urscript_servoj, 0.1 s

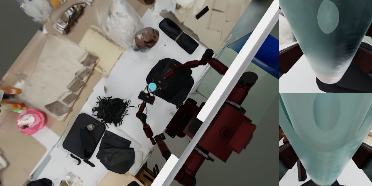R joints 146 -66 -152 -82 113 29 -57, 508 -19 216, 30 94 -18, 95 -31 0, 71. L joints -104 -96 120 -92 -66 56 60, 509 -17 168, 17 -97 -18, -99 -17 1, 91. Camera 551 125 1290, 2 -4 -100, -82 -57 0
servoj([2.5458, -1.1447, -2.6480, -1.4244, 1.9792, 0.5148, -0.9862]) # right
rq_move(59) # right
servoj([-1.8233, -1.6785, 2.0930, -1.6072, -1.1536, 0.9776, 1.0488]) # left
rq_move(3) # left

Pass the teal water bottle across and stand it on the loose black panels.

servoj([2.5355, -1.1483, -2.6222, -1.4180, 1.9770, 0.5399, -0.9886]) # right
rq_move(172) # right
servoj([-1.8246, -1.6829, 2.0962, -1.6036, -1.1523, 0.9754, 1.0487]) # left
rq_move(118) # left
